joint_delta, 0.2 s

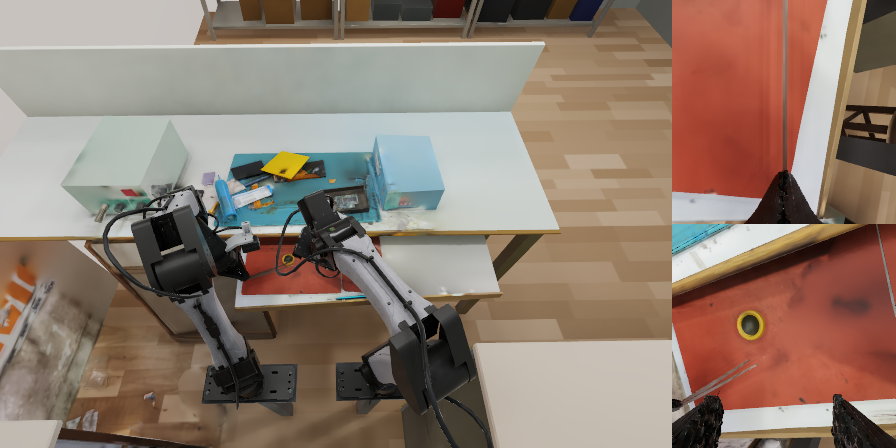R joints 28 74 57 -46 -4 46, 265 4 133, 35 26 -90, -24 -90 -36, 56. L joints 22 116 77 -84 22 95, 243 183 51, -33 -53 -78, -83 -23 51, 1. Camera -125 -43 877, 53 -1 -85, -2 -100 0

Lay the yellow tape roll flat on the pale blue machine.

R500500500500500500499 L499498483535497497499
